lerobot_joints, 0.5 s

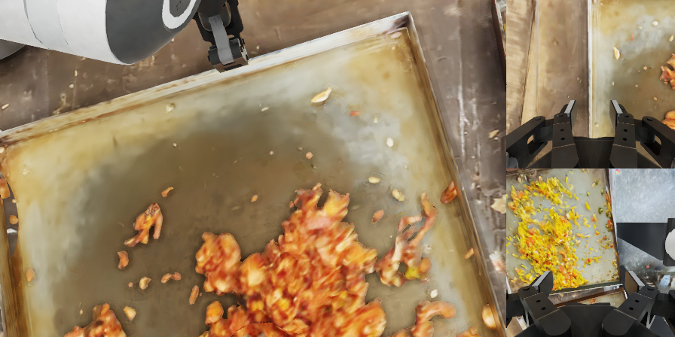R joints -1 -41 -1 -153 -1 112 45, 332 -285 324, 0 0 -100, -100 3 0, 85. L joints 2 24 -12 -117 7 139 15, 587 172 113, -1 0 -100, -96 -28 1, 40. Camera 284 34 754, 26 16 -95, 4 -99 -16
{"right_j1.pos": -0.8, "right_j2.pos": -40.8, "right_j3.pos": -1.1, "right_j4.pos": -152.7, "right_j5.pos": -1.0, "right_j6.pos": 112.3, "right_j7.pos": 45.3, "right_grip.pos": 100, "left_j1.pos": 2.0, "left_j2.pos": 23.7, "left_j3.pos": -11.6, "left_j4.pos": -116.8, "left_j5.pos": 7.1, "left_j6.pos": 139.2, "left_j7.pos": 14.6, "left_grip.pos": 47}

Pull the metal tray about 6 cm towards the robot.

{"right_j1.pos": -0.8, "right_j2.pos": -40.8, "right_j3.pos": -1.1, "right_j4.pos": -152.7, "right_j5.pos": -1.0, "right_j6.pos": 112.3, "right_j7.pos": 45.3, "right_grip.pos": 100, "left_j1.pos": 2.0, "left_j2.pos": 23.7, "left_j3.pos": -11.6, "left_j4.pos": -116.6, "left_j5.pos": 7.1, "left_j6.pos": 139.2, "left_j7.pos": 14.6, "left_grip.pos": 47}
